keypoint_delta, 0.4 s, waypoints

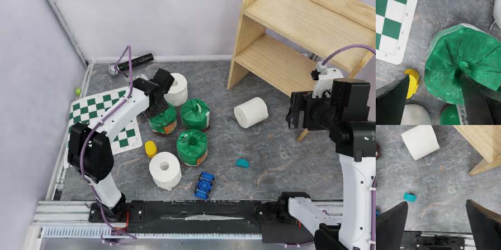R 311 618 374, -5 66 75, 100 0 6, 77. L -169 816 509, -32 85 42, 81 2 59, 66. Camera 951, -3 87 49, 100 3 0

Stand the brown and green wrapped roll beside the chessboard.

R500500500496500500504500500 L496529505508502502499502499
